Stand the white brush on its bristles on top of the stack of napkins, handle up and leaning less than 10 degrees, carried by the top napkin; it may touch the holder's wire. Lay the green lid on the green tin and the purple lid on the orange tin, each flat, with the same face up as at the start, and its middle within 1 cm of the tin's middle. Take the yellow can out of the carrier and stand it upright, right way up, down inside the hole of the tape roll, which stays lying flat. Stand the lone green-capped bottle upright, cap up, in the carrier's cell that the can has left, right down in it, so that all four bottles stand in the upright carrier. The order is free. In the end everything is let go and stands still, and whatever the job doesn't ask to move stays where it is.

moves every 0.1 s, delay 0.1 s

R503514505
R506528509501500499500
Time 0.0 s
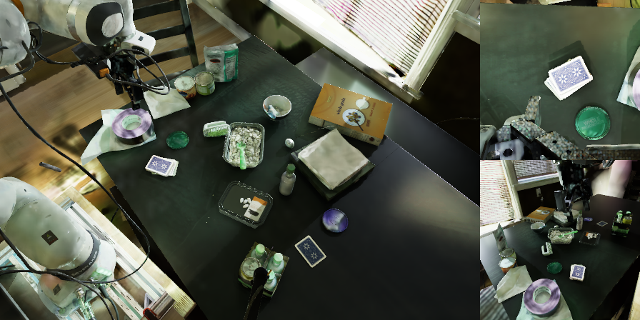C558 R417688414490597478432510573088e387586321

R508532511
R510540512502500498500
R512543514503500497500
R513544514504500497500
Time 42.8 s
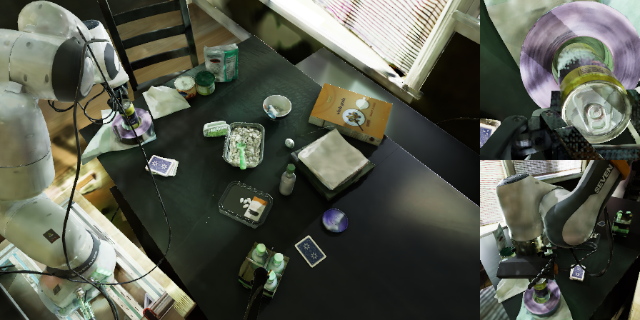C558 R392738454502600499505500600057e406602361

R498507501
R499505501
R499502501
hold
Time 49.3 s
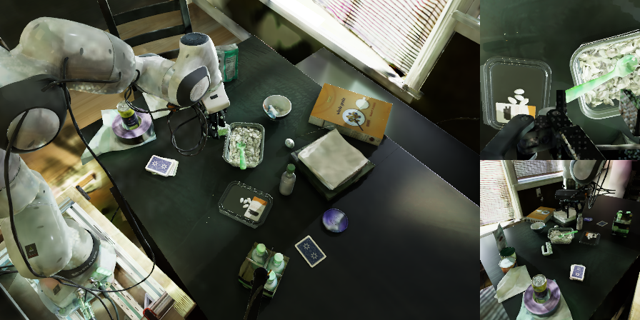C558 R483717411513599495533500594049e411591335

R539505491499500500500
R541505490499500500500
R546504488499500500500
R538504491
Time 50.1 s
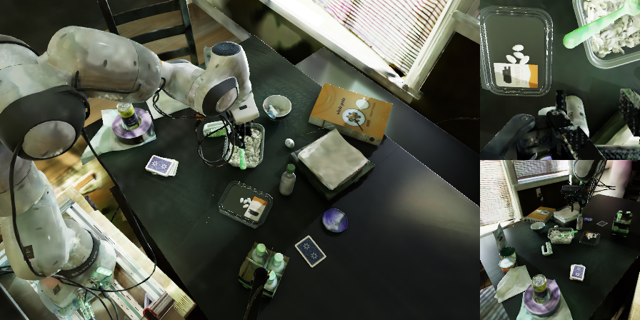C558 R505717401515599495539499592049e419594335

R540506490498500500500
R541507488498500501500
R546506485498500501500
R538506489
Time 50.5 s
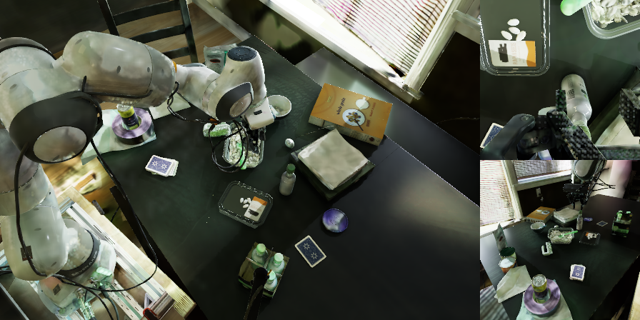C558 R516717397517598494542498591049e423596335

R540508488498500501500
R539509488498501501500
R539510488
R537510488497500501500
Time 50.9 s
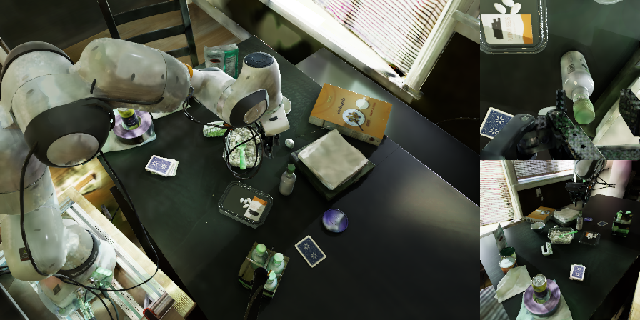C558 R527717392518598494544497590049e428598336

R526509493497499502500
R522510495497499502500
R519510497498498502500
R518510496498498502500
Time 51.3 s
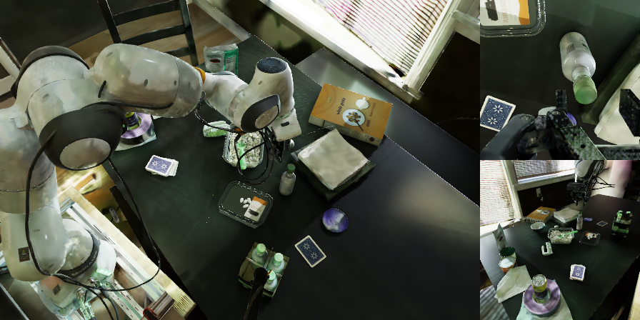C558 R533718389519598493546497589049e432601336

R517510495498498502500
R516510495498498502500
R515510496498498502500
R515510497498498502500
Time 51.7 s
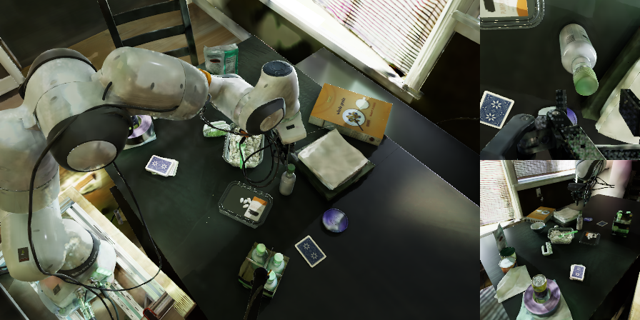C558 R537719388519598493546497589049e434602337

R514510498498498502500
R513509498498498502500
R510508499498498502500
R508507499498498502500
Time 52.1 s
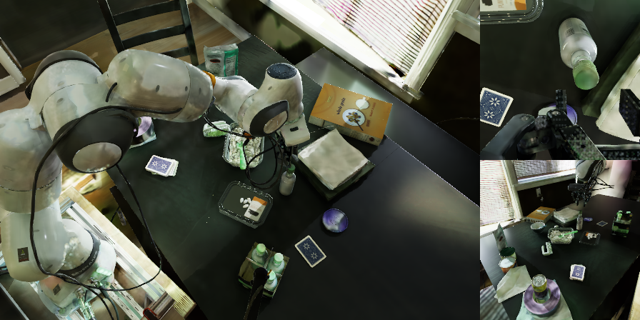C558 R540721387519598493547497588049e436604337

R506506500498498503500
R505506500498498503500
R505506500498498503500
R505506500499498502500
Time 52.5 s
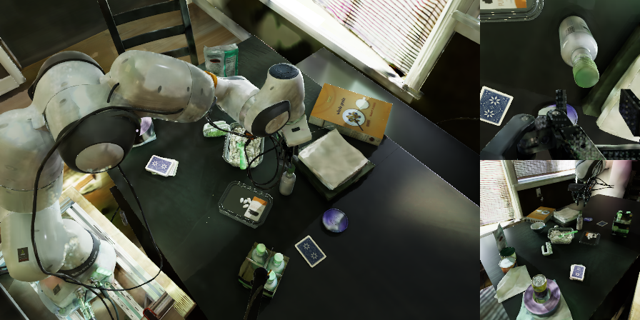C558 R540721386518598492546498589049e437604337

R503505501
R501503501
R499500502
R498498502
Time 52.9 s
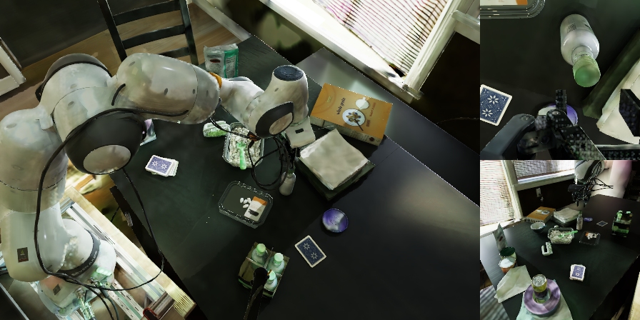C558 R542723386517598491545500589049e439606338

R498498501
R498498500
R498499499
R499499498
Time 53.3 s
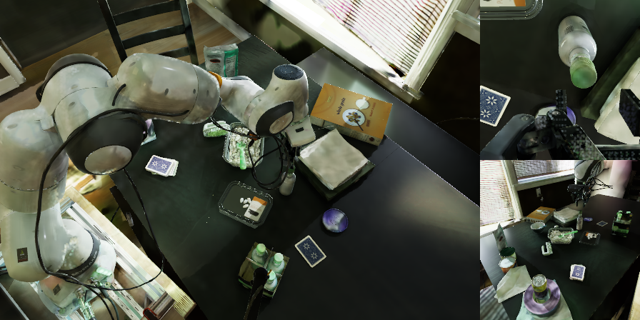C558 R542723387517598492545500589049e439606338

R499499499
R498499499
R498499499
R498499499
R499510499
R499518498
R500525498
R502527499
R504525501
R506522501
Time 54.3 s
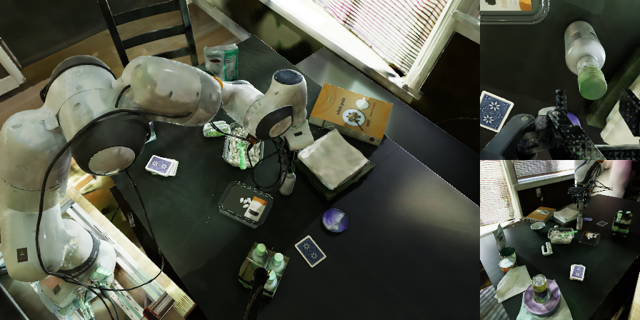C558 R540726386515598491545502590049e440607338

R506518502
R506516501501501497500
R506515501501501497500
R506515501501502497500
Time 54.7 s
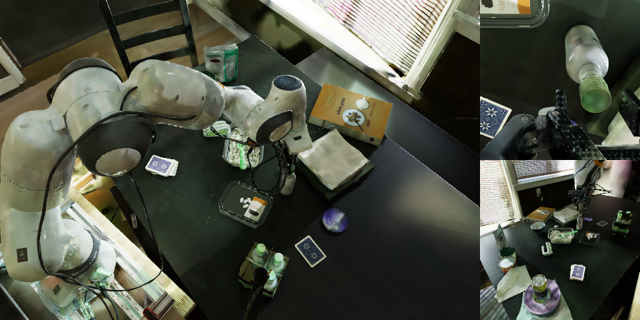C558 R540731386515598491544502590049e442609339

R506516501501502497500
R506513501501502497500
R506510502501502497500
R506508502501502497500
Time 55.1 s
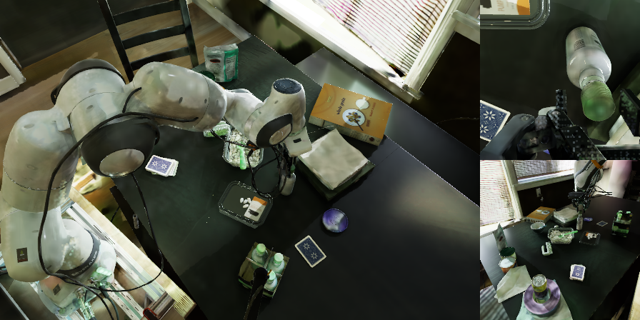C558 R540734386515598491543502590049e443610339

R506506502501502497500
R506505502501502497500
R506505502501502497500
R505505501501502498500
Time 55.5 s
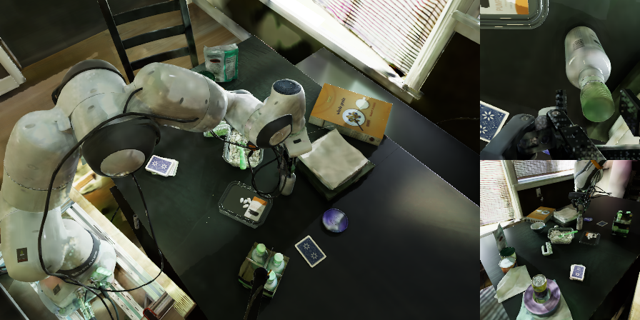C558 R541735386515598491544501590049e443611339

R503505501
R501503502
hold
hold
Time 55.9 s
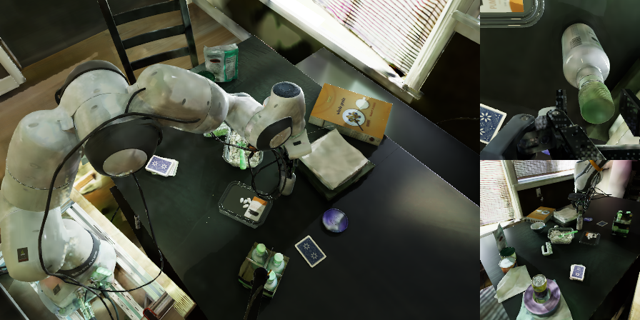C558 R542736386517598491545500589049e444611340

R500498500
R500498499
R501498499
R500498500
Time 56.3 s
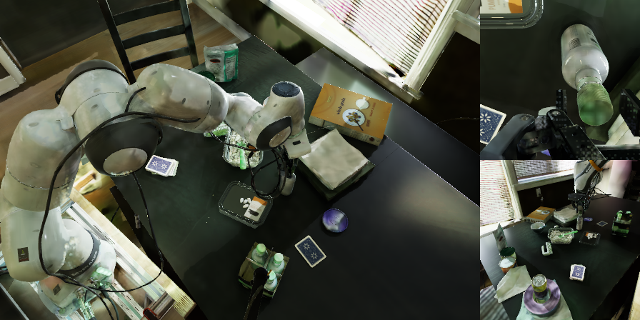C558 R542736386517598491545500589049e444611340

hold
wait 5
R499499500500500500460
R499499500500500500460
R499499500500500500462
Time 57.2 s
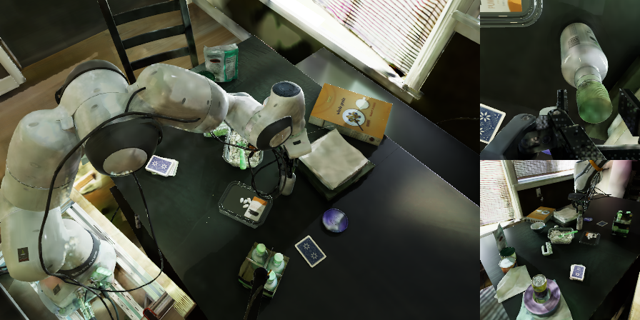C558 R542736386517598491545500589047e444611340

R499499500500500500472
R499500500500500500482
R499500500500500500483
R499500500500500500483
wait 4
R498491499
R498482498
R489465488
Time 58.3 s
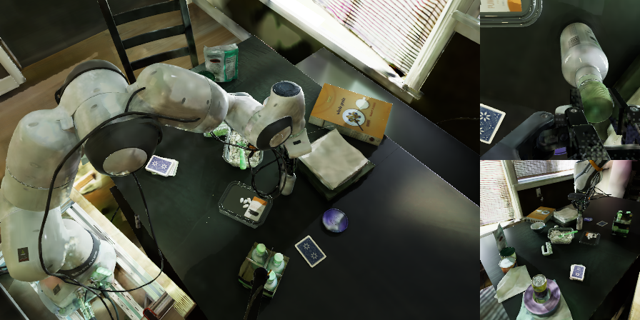C558 R542736386517598491545500589026e443611340

R480451478
R466446464
R456445452
R453454449
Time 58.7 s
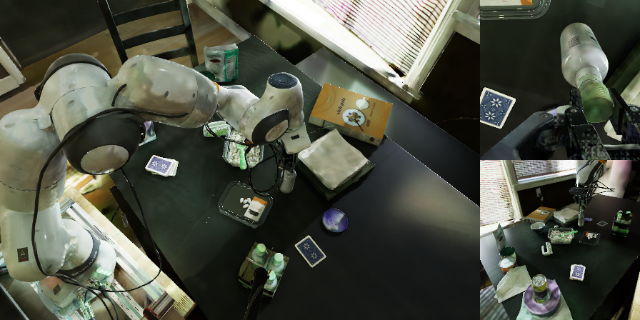C558 R539724382519598491546499589026e436604336

R454463451
R456470456
R467480468
R469481470
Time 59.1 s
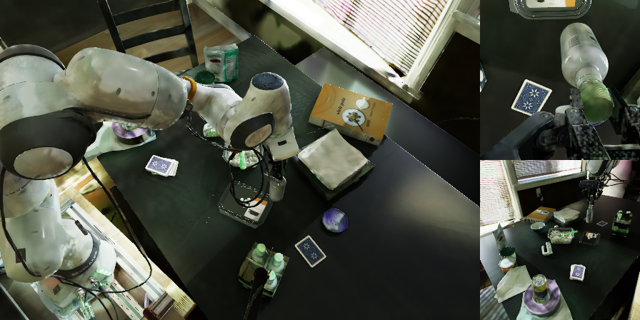C558 R529714369518598490546500589026e423594329

R470481469
R469479465
R475481471
R474479470
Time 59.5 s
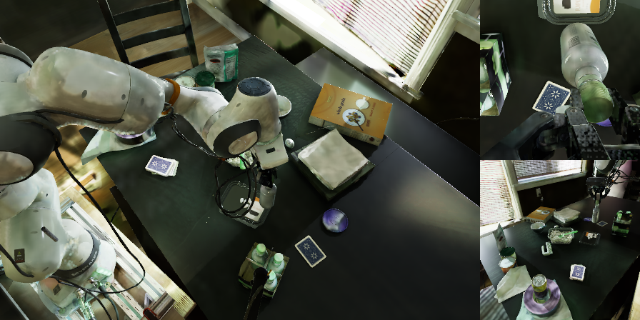C558 R521710361518598490546501589026e414590325

R473478468
R470477464
R475480471
R475479469
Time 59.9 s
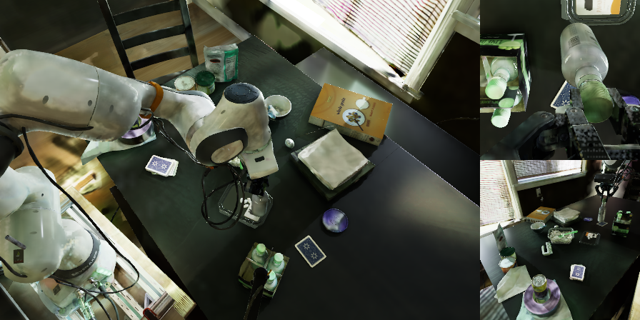C558 R515706353518598490546500589026e406588321

R475479467
R473477463
R478481470
R480480467
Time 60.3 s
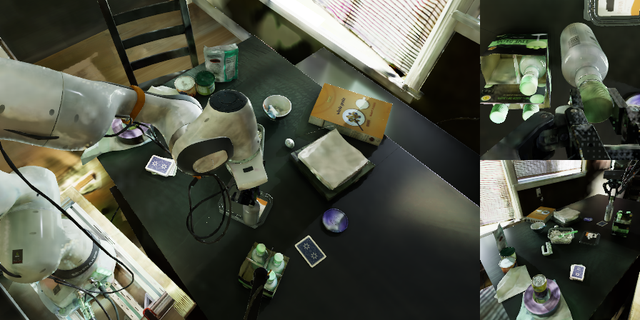C558 R508701343517598490546501589026e395586316

R481480465
R480479459
R485482467
R489483464
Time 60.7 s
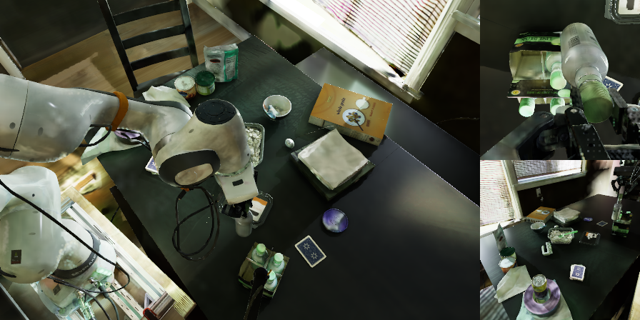C558 R503697333517598490546501589026e386586312

R493485463
R495487461
R497488463
R501491468
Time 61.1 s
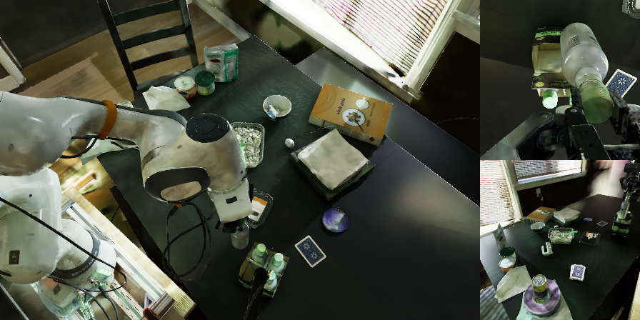C558 R501694324517598491546500589026e381586310

R504493473
R506494478
R507495481
R508495483
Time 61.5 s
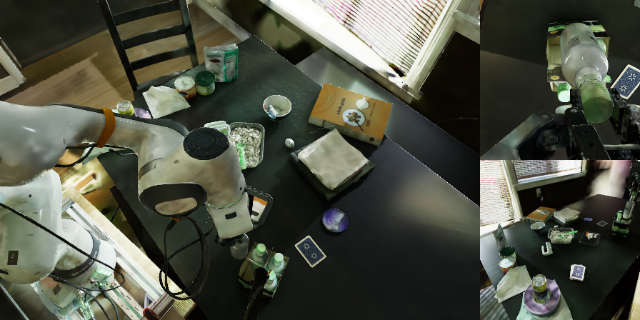C558 R501694316517598492547499588026e379587309

R509495484
R511495484
R512495483
R512495484
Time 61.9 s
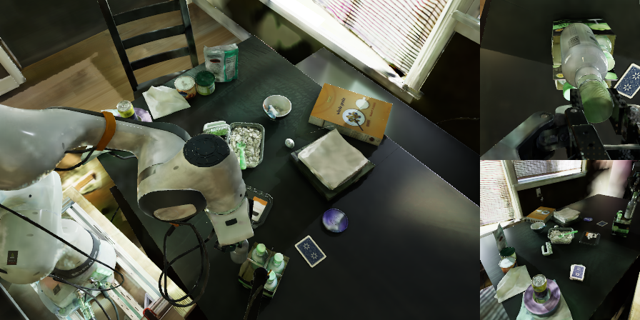C558 R501694314517598492547499589026e379587308

R513495486
R513495489
R513495491
R513495492
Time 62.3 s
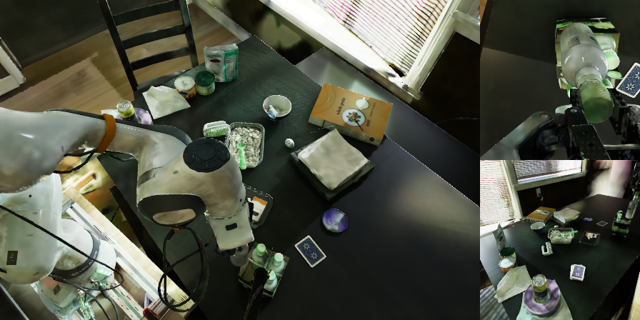C558 R501694312516598492547499589026e380587308

R513495492
R512496493
R509497495
R505499497
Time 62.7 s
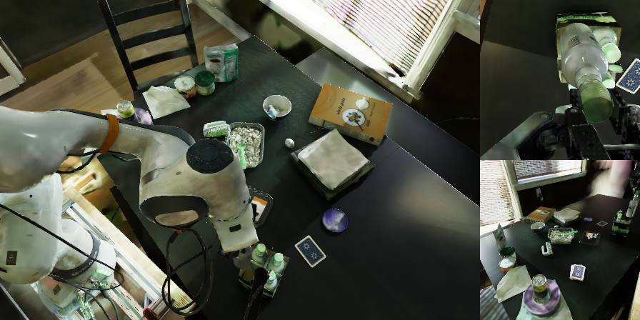C558 R503693310517598492545500589026e381586309

R502500500
hold
hold
hold
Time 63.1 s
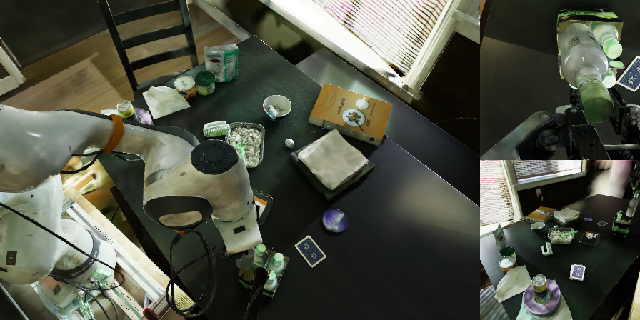C558 R504693310517598491545500589026e382586309

R498499501
R498499501
R498499501
R498499501
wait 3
R503508498500501499490
R507516496500502499490
R508528495
R509538495
R509538494
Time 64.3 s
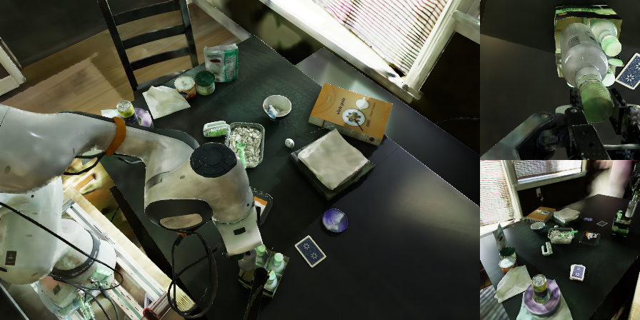C558 R506696310519598492545499589026e384586309

R509534494
R508523494
R506514495
R504512496
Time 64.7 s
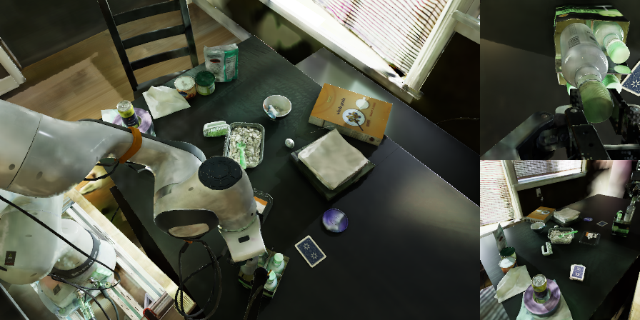C558 R507704309518598492545499589026e391586311

R504513496
R503516496
R502519496
R501527496
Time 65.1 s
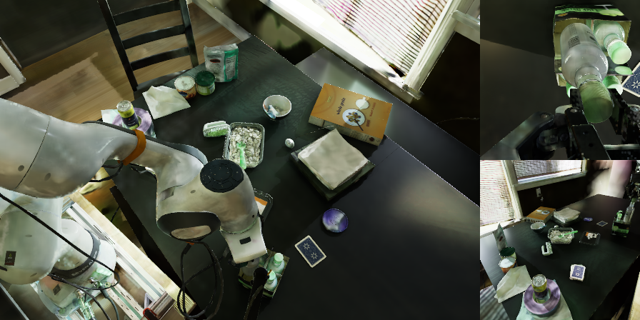C558 R508706309518598492545499589026e393586311

R501533496
R501538496
R501540495
R501540495
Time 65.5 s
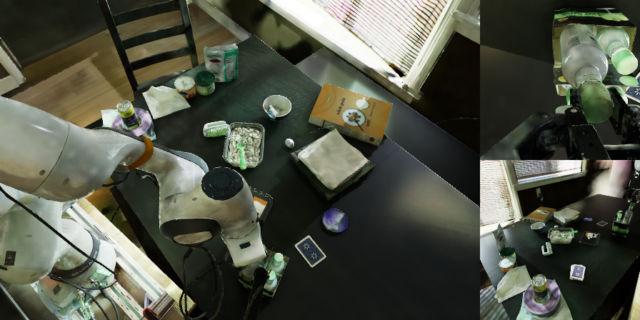C558 R508714309519598492544499590026e398586312

R501540495
R501538495499503501490
R501534495499503501490
R501530495499503500490
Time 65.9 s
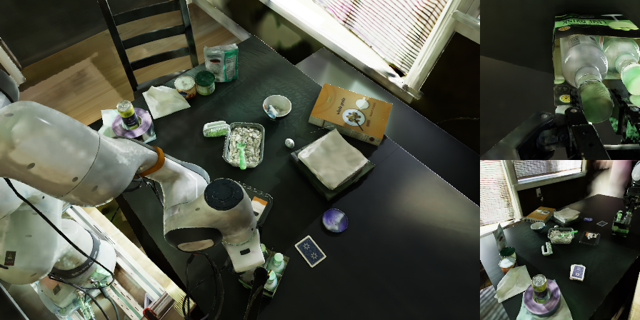C558 R508724309518598492544499590026e406587313

R501521495
R501518495
R500515495
R500515495
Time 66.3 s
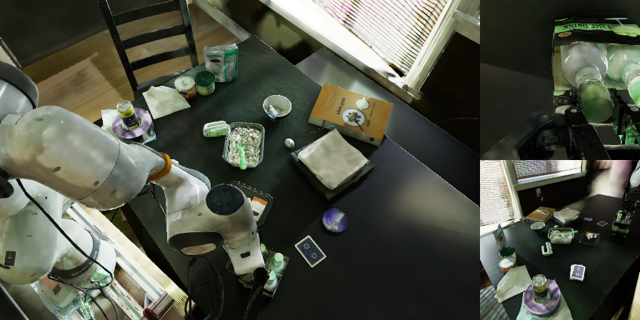C558 R508730309518598492544499590026e412589314

R500515495
R499515495
R499516495
R499514495
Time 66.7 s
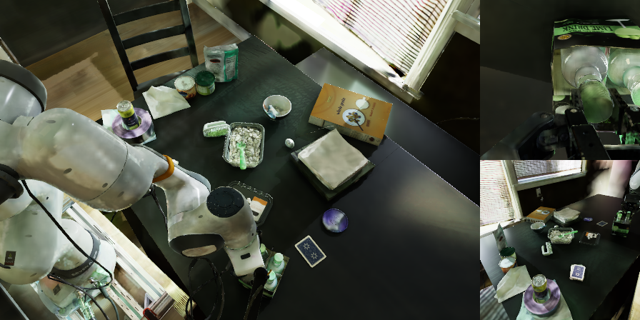C558 R508732310518598492544499590026e414589315

R499511495
R499508495
R499506495
R500505495
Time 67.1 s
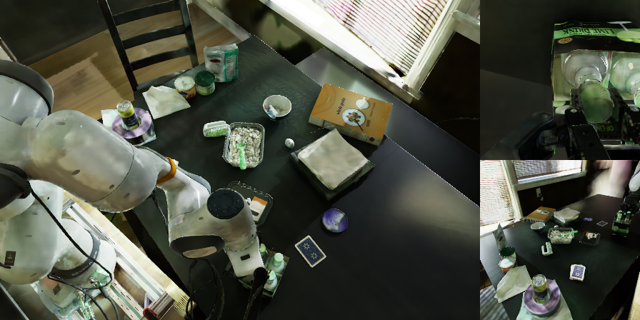C558 R508734309518598492545499589026e416590315

R500504496
R500503498
hold
hold
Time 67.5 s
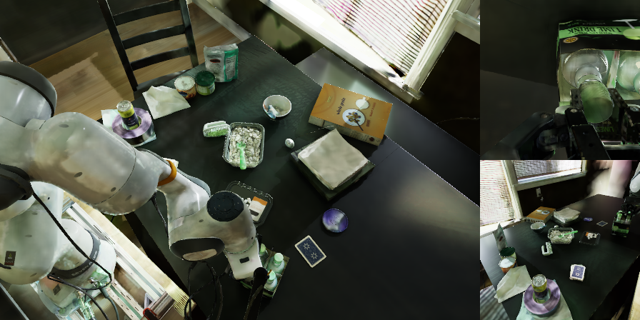C558 R508735308518598491547500588026e417590315

hold
R500501501500500501514
R500501501500500501514
R500501501500500501514
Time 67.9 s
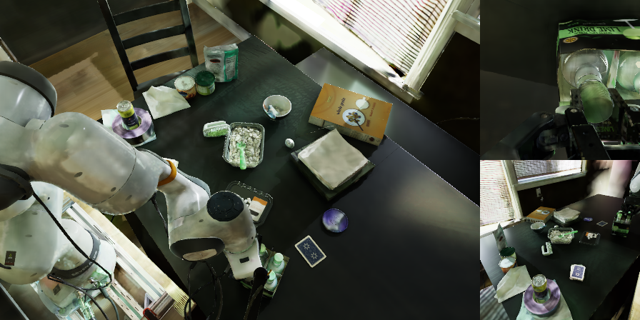C558 R508735308518598491547500588026e417590315

R500501501500500501507
R500501500
hold
hold
hold
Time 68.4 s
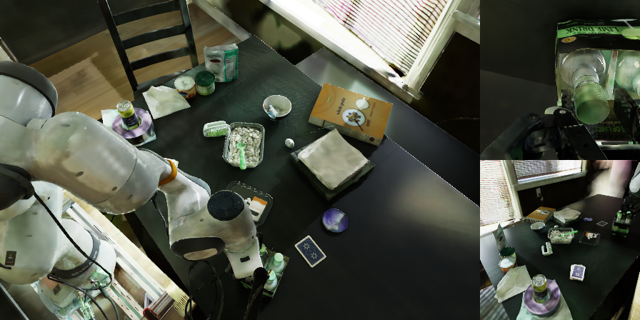C558 R508735308518598491546500589040e417590315

hold
hold
hold
hold
hold
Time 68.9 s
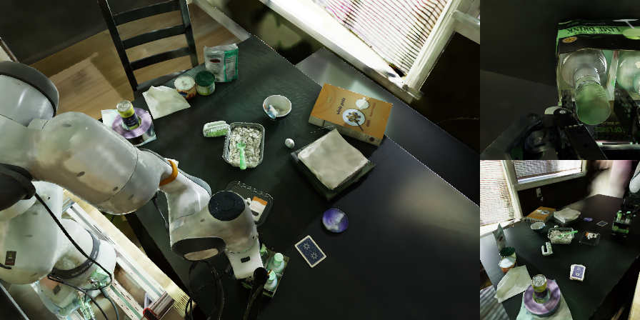C558 R508736308518598491547500589040e418591315

hold
hold
R500487501
R500475501
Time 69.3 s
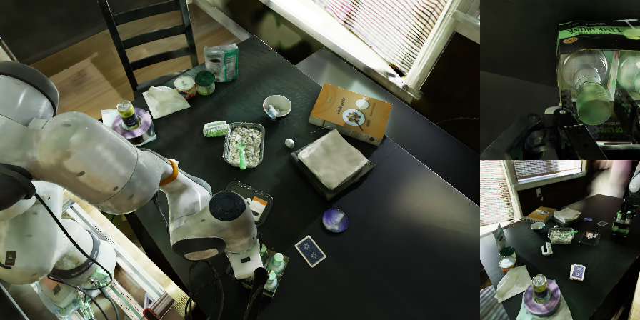C558 R508736308517598491547500588040e417590315

R503463502
R506454504500498499500
R517460510500492500500
R527469515500486501500
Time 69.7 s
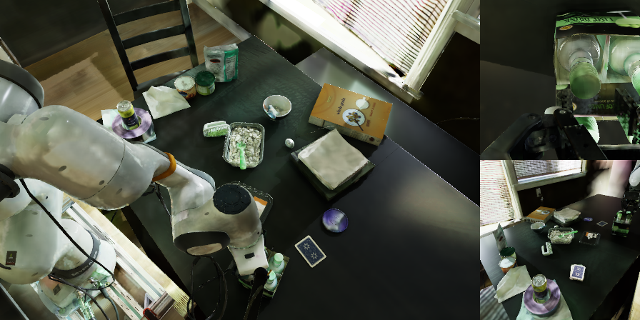C558 R511728308517598490547501588040e413589314

R529481516500485502500
R535495517500482503540
R540505518500481503540
R540511516499482503540
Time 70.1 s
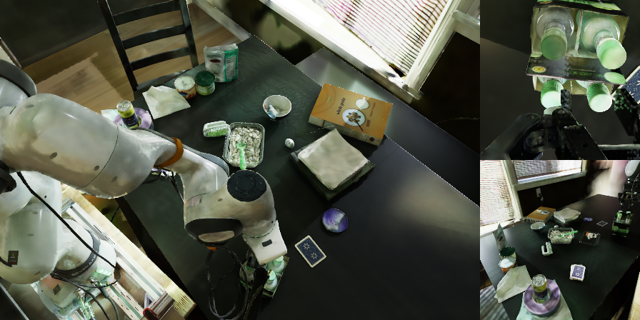C558 R518720314517598493534500594046e413589315

R543516516499481504537
R544519517498480504527
R542518516499481503518
R543521517499481503508
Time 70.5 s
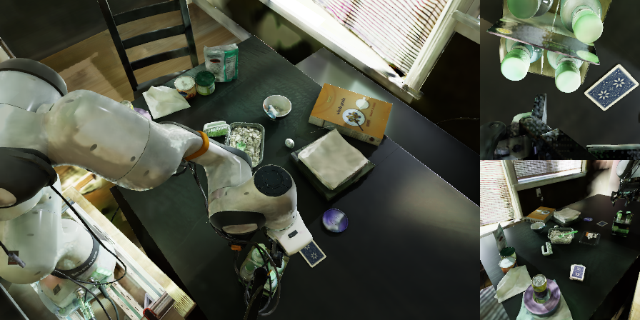C558 R529723320515599496517502599084e423593319

R543523517499480503500
R540522515499482503500
R540525515500481503500
R540526516500481504500
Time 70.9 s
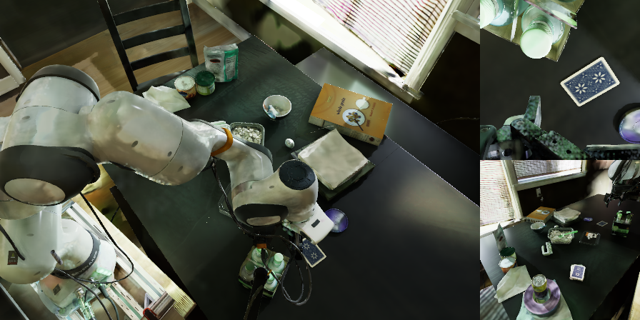C558 R539728326513599497499503600088e433599322

R538525514500482503500
R539527516500482503500
R540529517500481503500
R537528516500482503500
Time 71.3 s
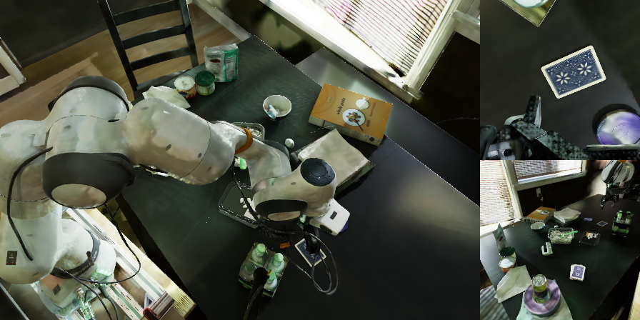C558 R548734332510600498481504598088e443606324

R538529516500481503500
R539530517500480503500
R537528514500482502500
R539530514500481502500
